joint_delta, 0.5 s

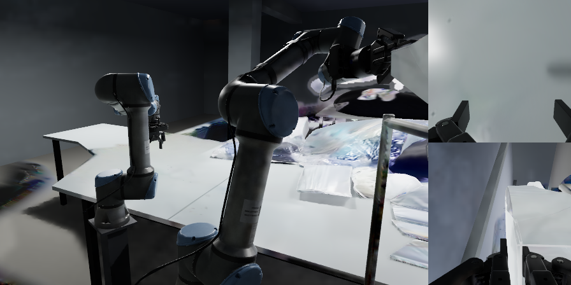R joints -93 -105 -48 -230 30 -71, 275 -692 711, -51 -84 20, -12 -16 -98, 14. L joints -38 -91 -108 -71 90 135, 397 606 191, 0 0 -100, -99 -10 0, 88. Camera -476 -927 674, 64 73 -24, 75 -66 0

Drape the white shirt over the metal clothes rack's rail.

R481500503505499490486
